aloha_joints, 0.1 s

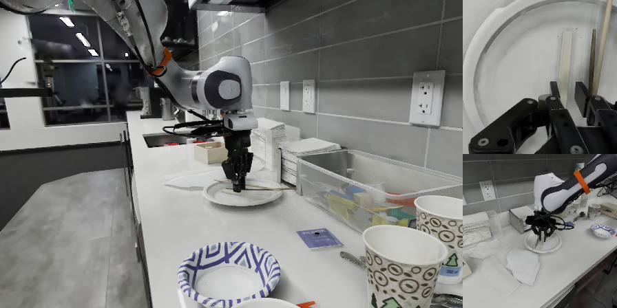R joints 9 32 -3 -98 1 131 77, 671 73 29, 0 0 -100, 95 30 0, 24. Camera 142 -521 302, 63 74 -22, 76 -65 -4
[0.154, 0.562, -0.054, -1.707, 0.026, 2.282, 1.351, 0.27]

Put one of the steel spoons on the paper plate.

[0.110, 0.478, -0.068, -1.767, 0.028, 2.259, 1.285, 0.69]
